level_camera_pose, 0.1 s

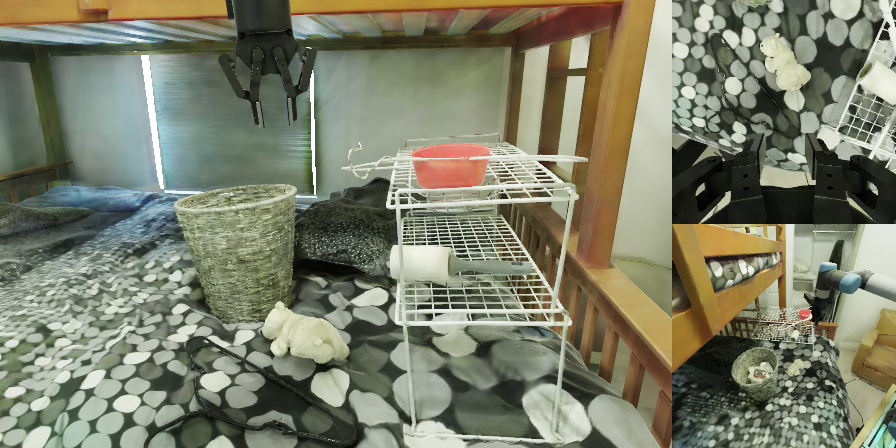R -88 47 673, 7 100 6, 97 -8 21, 34. Camera 511, 0 30 95, 100 1 0
R478512418507600506597492521034

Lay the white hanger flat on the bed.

R494509427504600504595494532034
